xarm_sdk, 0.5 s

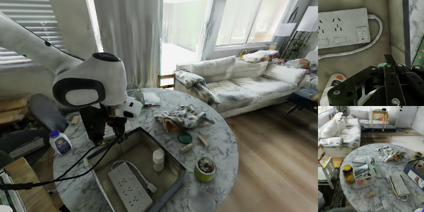R 429 -175 163, -2 8 -100, 33 94 7, 0. Camera 231 -508 597, 67 46 -58, 58 -82 1
arm.set_servo_cartesian([428.9, -175.2, 162.9, 176.1, -2.7, 160.6])
arm.set_gripper_position(1)

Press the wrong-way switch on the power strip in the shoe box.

arm.set_servo_cartesian([394.5, -242.0, 122.8, 175.9, -2.6, 153.4])
arm.set_gripper_position(0)
